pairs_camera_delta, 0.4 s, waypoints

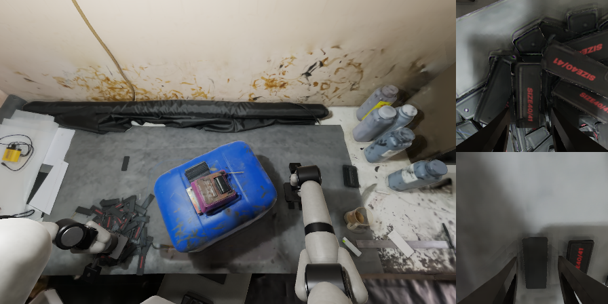R 254 179 803, 0 43 90, 100 0 0, 38. L -384 333 725, -4 47 88, -95 -30 12, 37. Base. Camera 822, 0 -43 -90

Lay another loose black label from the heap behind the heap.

R: rotation rx=-0.1 ry=+0.1 rz=+0.0 grip=+1 | L: position x=+0 y=+2 z=+3 rotation rx=-0.1 ry=+0.0 rz=+0.0 grip=+1 | base forward=+0 left=+0 turn_left=+0.0
